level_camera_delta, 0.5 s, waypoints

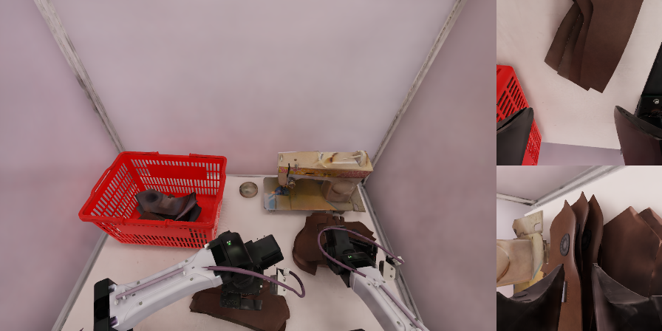R 368 744 358, 79 47 40, -7 71 -70, 25. L -40 684 223, 10 99 12, -8 13 -99, 78. Camera 878, 0 71 71, 100 0 0

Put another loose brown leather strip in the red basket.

R500500500501500500501 L525592461483520511501
